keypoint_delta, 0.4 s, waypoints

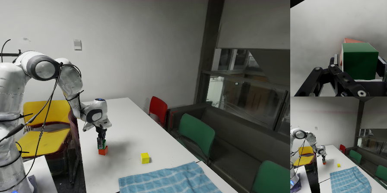R -280 674 925, -1 100 0, -1 0 100, 63. Camera 749, 1 31 95, 100 -4 0

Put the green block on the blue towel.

R500500500499500552500500448
